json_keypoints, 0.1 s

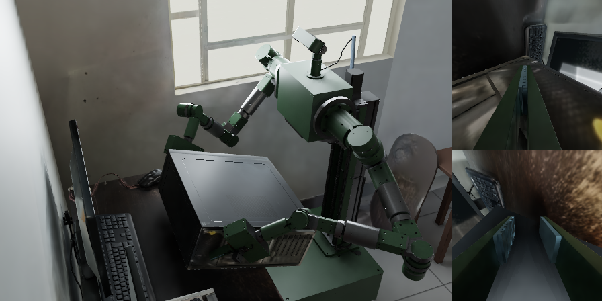R 560 1 89, 51 57 -64, -75 -8 -66, 33. L 561 457 135, 80 -31 -51, 53 -2 85, 0. Camera 871 1411 1201, -28 -78 -56, -94 34 0
{"right": {"points": [499.2, -68.2, 166.3, 579.9, 2.7, 106.8, 540.6, -1.3, 72.0]}, "left": {"points": [464.6, 494.1, 195.9, 566.3, 456.9, 143.2, 555.6, 457.2, 126.2]}}

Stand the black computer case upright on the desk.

{"right": {"points": [492.7, -67.8, 162.9, 579.9, 5.7, 111.2, 526.7, -0.2, 63.1]}, "left": {"points": [463.6, 491.3, 197.1, 565.3, 453.0, 145.1, 554.7, 453.3, 128.1]}}
